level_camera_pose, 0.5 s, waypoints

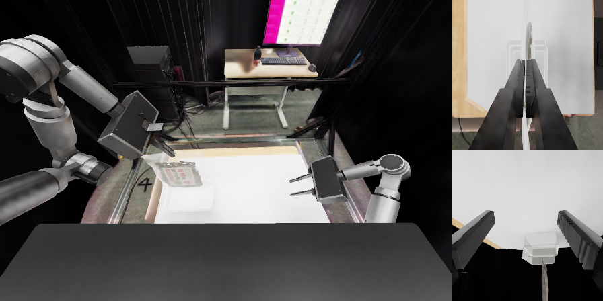R 276 608 276, -63 77 11, -17 -1 -99, 55. L -174 379 289, 42 91 1, 3 0 -100, 2. Base. Head 0 52. Camera 738, -1 79 62, 100 1 0
R569652319437577511483499401055 L457595322542591501503500400002 B500500500 E500500

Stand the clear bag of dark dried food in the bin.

R569652319437577510483499401055 L456601325542591500502499400000
